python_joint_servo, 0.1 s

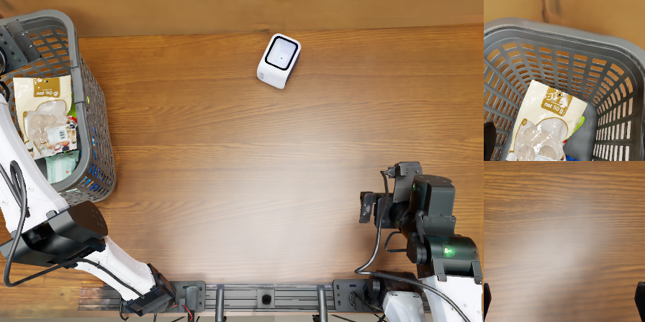R joints -4 41 35 -52 -3 -3, 206 -259 143, 56 1 -83, 1 -100 0, 99. L joints 29 112 135 -63 0 1, 444 498 372, 66 37 -65, 48 -88 -2, 98. Camera 33 34 904, 33 3 -95, -1 -100 -3
right.servo_j([-0.072, 0.718, 0.616, -0.909, -0.059, -0.044])
right.gripper.move(0.099)
left.servo_j([0.510, 1.954, 2.349, -1.106, -0.008, 0.019])
left.gripper.move(0.098)

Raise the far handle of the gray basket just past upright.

left.servo_j([0.493, 1.939, 2.186, -0.990, 0.032, 0.156])
left.gripper.move(0.088)
